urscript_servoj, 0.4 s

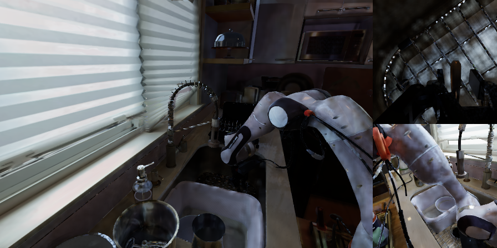R joints -30 43 -12 -107 -1 137 -8, 402 -401 -188, -28 2 -96, 50 85 -13, 39. Camera 311 525 529, 42 -84 -34, -89 -45 1
servoj([-0.5258, 0.7489, -0.2044, -1.8634, -0.0183, 2.3864, -0.1430])
rq_move(142)

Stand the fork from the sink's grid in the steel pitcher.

servoj([-0.5395, 0.7990, -0.1908, -1.8348, -0.0029, 2.4322, -0.1514])
rq_move(141)
